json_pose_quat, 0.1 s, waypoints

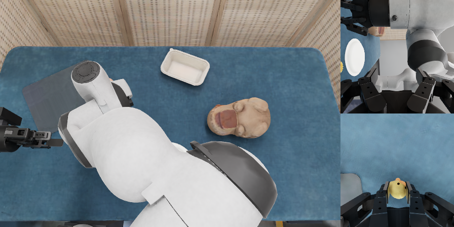R 435 199 52, -1 1 -100, -85 -53 0, 27. L 300 312 227, 6 -100 0, 0 0 100, 68. Camera 162 -20 872, 35 2 -94, 7 -100 1
{"right": {"position": [0.435, 0.199, 0.052], "rotation": [0.001, -0.875, 0.483, 0.004], "gripper": 0.027}, "left": {"position": [0.300, 0.312, 0.227], "rotation": [0.707, 0.707, 0.022, 0.020], "gripper": 0.068}}

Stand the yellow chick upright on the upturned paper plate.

{"right": {"position": [0.417, 0.174, 0.068], "rotation": [-0.001, -0.882, 0.472, -0.001], "gripper": 0.000}, "left": {"position": [0.301, 0.313, 0.227]}}
